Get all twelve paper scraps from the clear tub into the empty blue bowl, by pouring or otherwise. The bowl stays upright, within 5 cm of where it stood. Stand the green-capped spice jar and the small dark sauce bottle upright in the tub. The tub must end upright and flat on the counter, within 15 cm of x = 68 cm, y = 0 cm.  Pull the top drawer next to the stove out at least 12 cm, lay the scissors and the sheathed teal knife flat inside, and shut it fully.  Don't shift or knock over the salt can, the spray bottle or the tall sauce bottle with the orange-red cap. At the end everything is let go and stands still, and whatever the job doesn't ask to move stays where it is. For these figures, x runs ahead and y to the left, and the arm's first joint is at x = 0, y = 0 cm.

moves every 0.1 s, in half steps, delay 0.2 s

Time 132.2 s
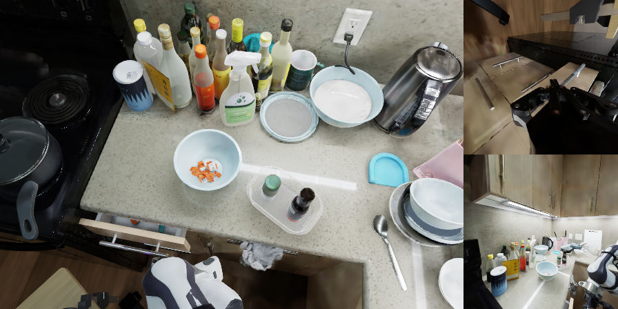C562 R449729281438567540432428514000e504595190

R514500575525516497500
R513500566521514496500
R511500557519512497500
R509498551517510496500
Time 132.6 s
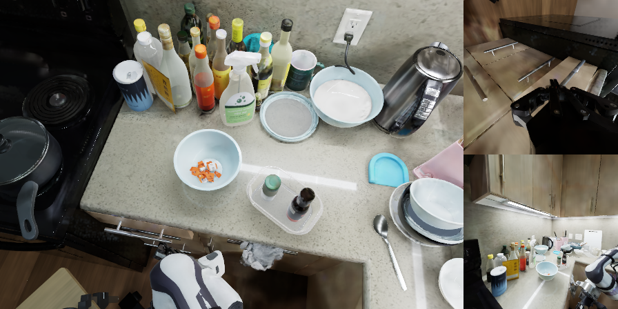C562 R451730292440561553434426511000e507607185

R508498542515508495500
R507498540510506496500
R506496537509504495500
R506496537507502494500
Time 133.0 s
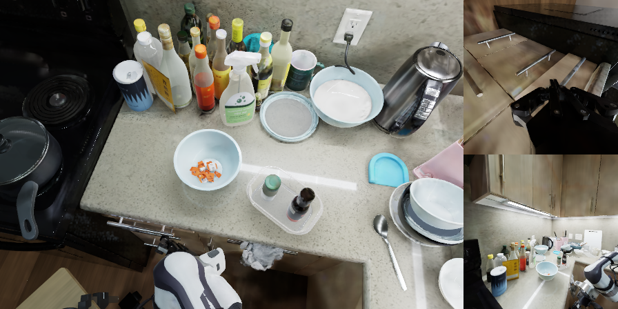C562 R452730296442558558434425509000e507613183

R504496536505502493500
R504496536503502493500
R502496531502500494500
R500496526502500494500
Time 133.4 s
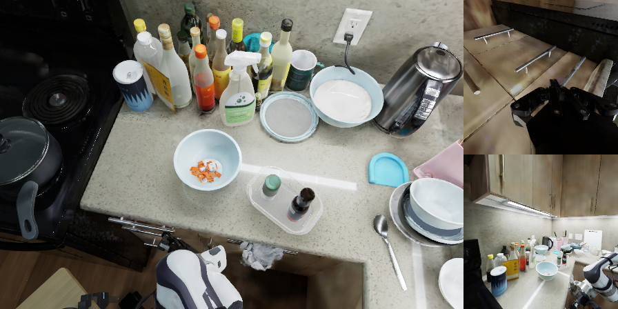C562 R453730298442557559435425508000e507615183

R500496522
R499496519
R499496519
R499496519
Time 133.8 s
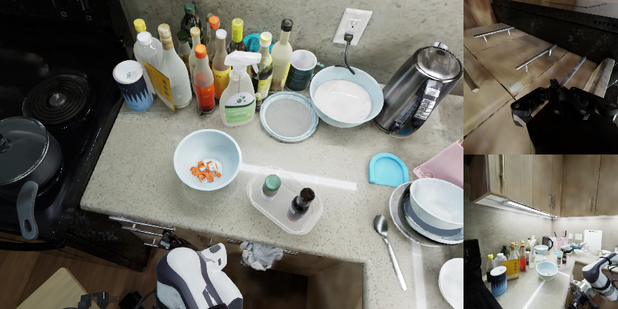C562 R453730299443557559434425508000e507615184

R499496519
R499496519
R499494517
R499494517
R499494517
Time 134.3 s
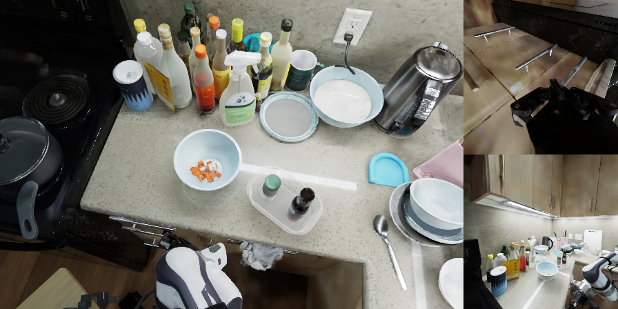C562 R453731300443557559433426508000e507615184

R499494517
R499494517
R498494510
R495494502
R493494491
R491494479
R489494465
R487494449
R489488437498498499520
R496486427496494500520
R509474421496494498540
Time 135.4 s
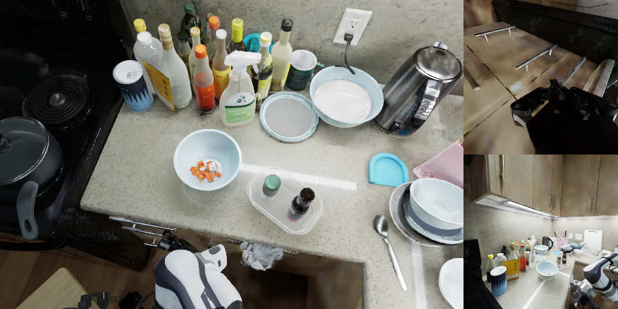C562 R453730299444557560433426508001e507615182

R521462420497494497540
R527450425497496497540
R529442432496496498540
R511456442496494500540
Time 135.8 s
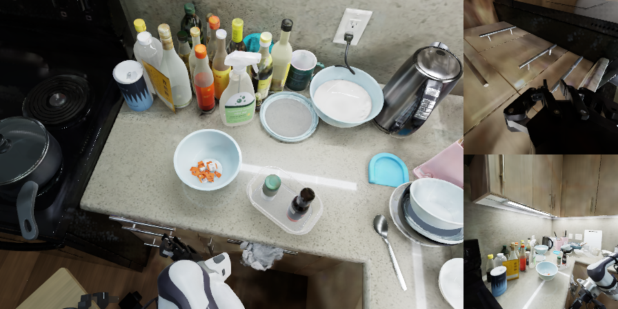C562 R458726294445556562433426508034e505612175

R494476448494492500537
R479492457493492501527
R474500463493492501518
R475500466492494503509
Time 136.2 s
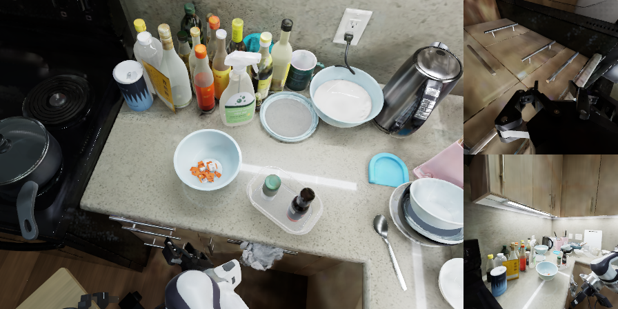C562 R463720290446556563432427507070e502605169

R477502467493494501500
R483502469493494501500
R489504474493496501500
R495504481
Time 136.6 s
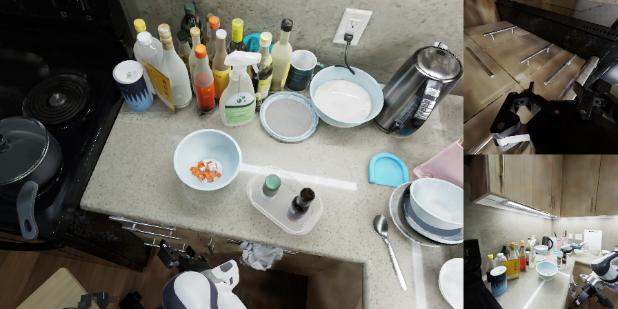C562 R461719289445556562432427507084e502604169

R499504491
hold
hold
R500500504
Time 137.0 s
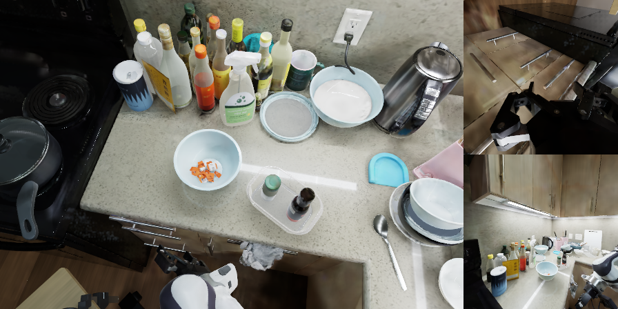C562 R460720285444558559432427508084e502601169

R500500504
R500500504
R500500504
R500500504
R500500504
R500500504
R500500504
R500500504
R500500504
R500500504
R500500504
R503502503
R503502503
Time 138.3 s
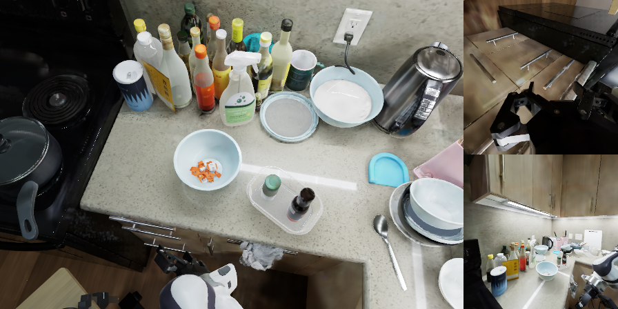C562 R460719286444558559433426508084e502601169

R504502502
hold
hold
hold
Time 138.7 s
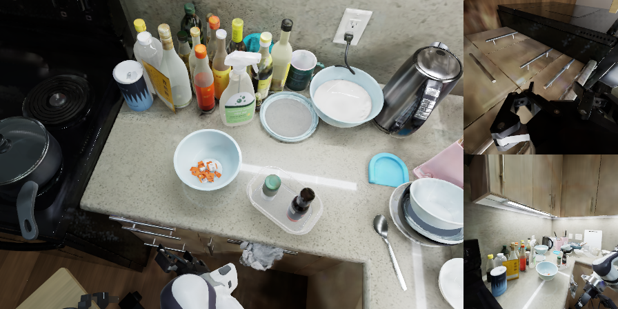C562 R460720286444557559433426508084e502601169

done
